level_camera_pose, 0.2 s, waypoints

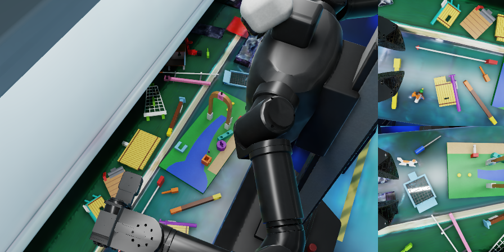R 260 1017 1128, -20 96 -18, -80 -5 60, 31. L -167 1008 329, 2 97 25, 95 6 -31, 30. Camera 1265, 0 83 56, 100 0 0
R565754532480596482420495560031 L458752332502597525595506469030

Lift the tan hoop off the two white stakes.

R565754531485597483417496555030 L458751331504598520593504464030
